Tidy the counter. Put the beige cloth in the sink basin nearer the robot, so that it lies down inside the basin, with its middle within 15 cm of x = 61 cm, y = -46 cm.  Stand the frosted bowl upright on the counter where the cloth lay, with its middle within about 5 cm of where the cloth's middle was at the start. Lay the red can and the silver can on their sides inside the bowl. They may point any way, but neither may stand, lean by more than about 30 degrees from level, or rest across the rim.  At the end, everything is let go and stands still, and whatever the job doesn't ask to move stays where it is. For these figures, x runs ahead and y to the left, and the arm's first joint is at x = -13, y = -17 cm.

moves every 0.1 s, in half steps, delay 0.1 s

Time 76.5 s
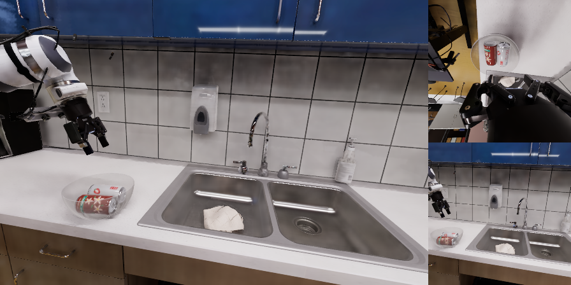C515 R412556398541591501496501600087e401447289

R496504503
hold
hold
hold
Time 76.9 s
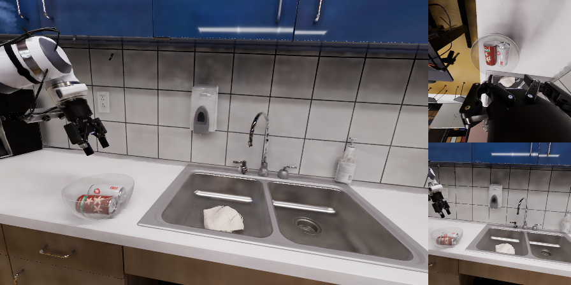C515 R412557398542591501496501600087e400448289

hold
hold
hold
hold
hold
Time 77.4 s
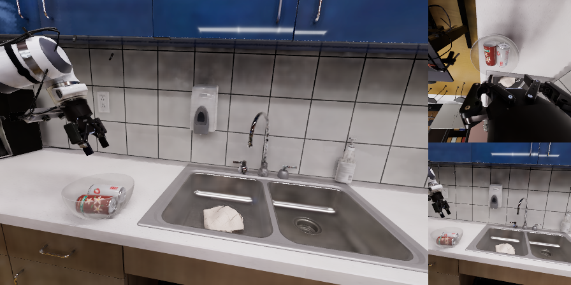C515 R412557398541591501496501600087e400448289

hold
hold
hold
hold
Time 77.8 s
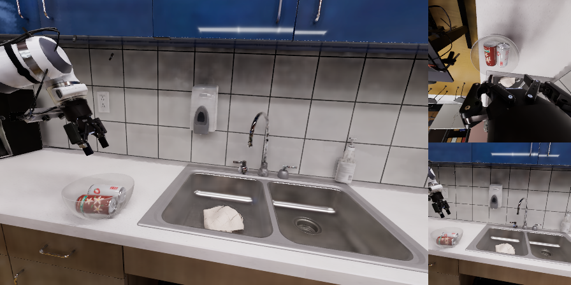C515 R412557398541591501497501600087e400448289

hold
hold
hold
hold
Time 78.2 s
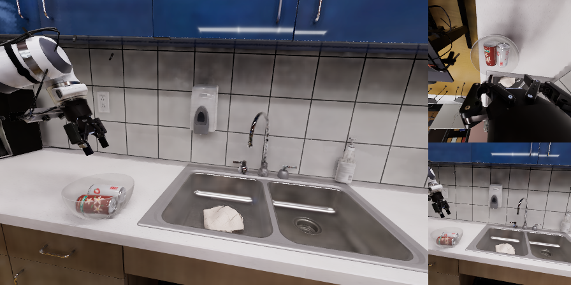C515 R412557398541591501497501600087e400448289

done
